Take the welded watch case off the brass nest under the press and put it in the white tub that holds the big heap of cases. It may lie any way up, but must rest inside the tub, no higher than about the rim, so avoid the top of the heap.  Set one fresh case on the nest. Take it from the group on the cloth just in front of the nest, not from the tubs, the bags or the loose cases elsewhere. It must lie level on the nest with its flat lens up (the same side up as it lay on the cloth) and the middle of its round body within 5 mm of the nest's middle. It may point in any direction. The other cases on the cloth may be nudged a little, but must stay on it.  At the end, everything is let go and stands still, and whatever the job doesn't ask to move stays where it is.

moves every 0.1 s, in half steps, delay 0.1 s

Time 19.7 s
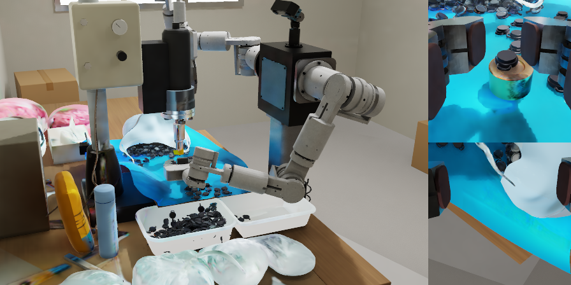C520 R464631796500600497412501547101e457587846 L463688715478523595598503522045e568671618

hold
hold
L500500500500500500505
L500500500500500500505
hold
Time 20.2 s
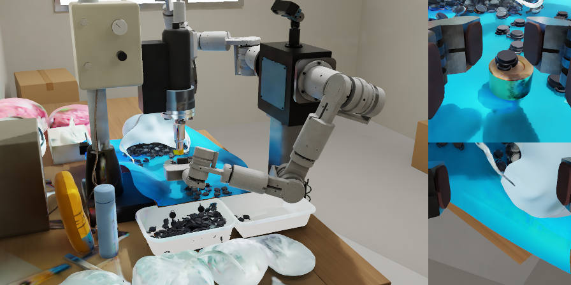C520 R464631796500600497412501547101e457587846 L463688715478523595598503522047e568671618

hold
L500500500500500500506
hold
hold
hold
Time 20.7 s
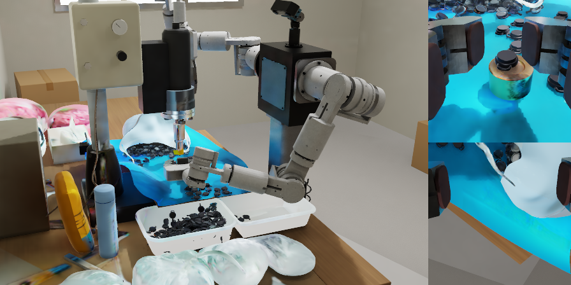C520 R464631796500600497412501547101e457587846 L463688715478523595598503522042e568671618

L500500500500500500507
hold
hold
hold
L500500500500500500506
